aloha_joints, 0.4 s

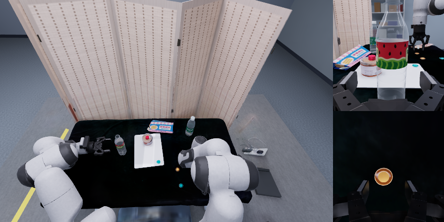R joints 1 17 -2 -142 -2 158 38, 466 -259 43, -2 -2 -100, -99 -13 2, 50. L joints 42 51 -5 -97 -64 80 105, 545 362 122, 20 -98 -3, -98 -20 0, 85. Camera -60 -49 1156, 69 1 -72, 5 -100 4
[0.730, 0.887, -0.088, -1.699, -1.112, 1.403, 1.826, 1.00, 0.015, 0.296, -0.033, -2.486, -0.027, 2.757, 0.667, 0.59]

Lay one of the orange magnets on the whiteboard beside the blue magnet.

[0.730, 0.887, -0.088, -1.699, -1.112, 1.403, 1.826, 1.00, -0.023, 0.349, -0.013, -2.475, 0.008, 2.820, 0.615, 0.59]
